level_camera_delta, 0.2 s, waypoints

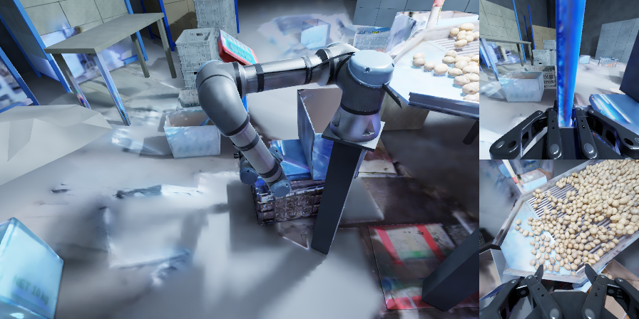R 1007 85 693, 25 88 40, 86 -1 -52, 88. L -26 809 995, -2 29 96, 100 -2 2, 29. Camera 503, -5 66 75, 100 8 0

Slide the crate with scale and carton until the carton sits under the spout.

L525500504501501500471
